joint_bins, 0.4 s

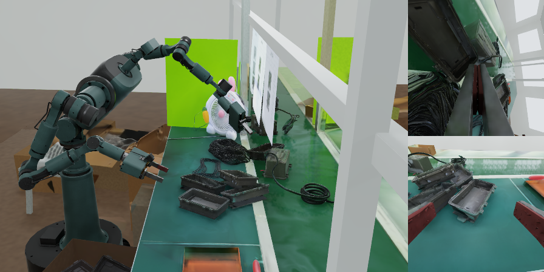R joints 108 -84 66 144 -31 -54 -158, 315 -423 138, 92 -2 -40, 0 -100 4, 86. L joints 122 -107 -66 -60 58 51 52, 639 113 129, 61 -64 -46, 5 -55 83, 0. Camera 618 -1838 814, -10 93 -34, 99 10 0

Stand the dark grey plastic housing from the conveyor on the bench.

128 128 128 128 128 128 128 255 147 94 207 195 202 134 82 0
